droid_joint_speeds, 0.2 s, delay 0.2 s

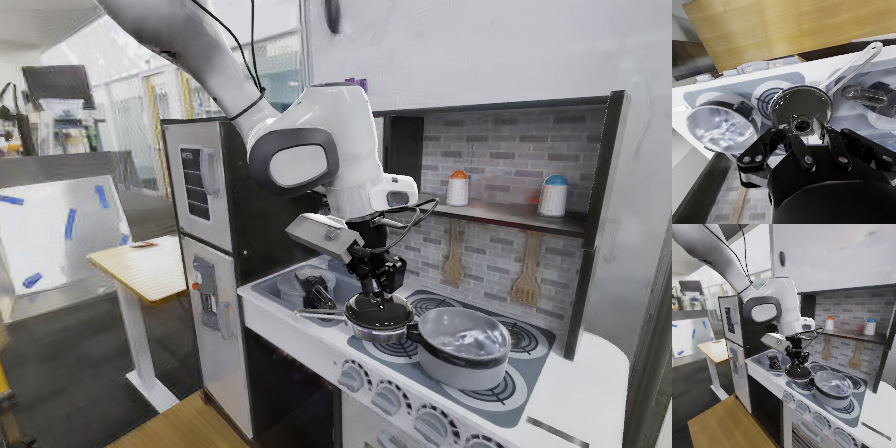R joints 3 35 -20 -114 29 159 -23, 639 -201 132, 25 -6 -97, 25 97 0, 44. Camera 196 -467 405, 75 60 -27, 62 -78 -2

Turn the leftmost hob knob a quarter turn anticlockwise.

[0.17, -0.45, -0.22, -0.43, -0.15, -0.01, 0.02, 0.50]
